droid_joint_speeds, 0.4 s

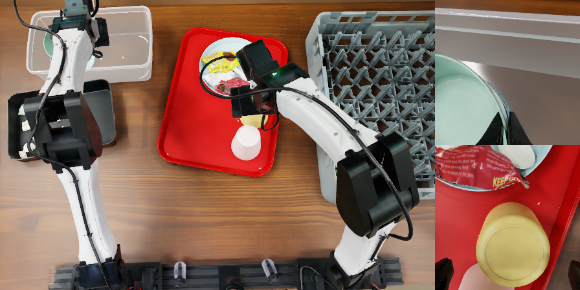R joints 25 111 83 -46 7 19, 393 -81 104, 31 2 -95, 8 -100 0, 87. L joints 7 145 126 -38 -13 3, 613 353 83, 52 27 -81, 22 -96 -18, 6. Camera 17 27 914, 32 -1 -95, -3 -100 0

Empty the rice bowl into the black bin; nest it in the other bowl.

[-0.02, 0.15, -0.07, 0.22, -0.01, -0.02, 0.09, 0.00, 0.08, -0.06, 0.08, -0.01, -0.01, 1.00]
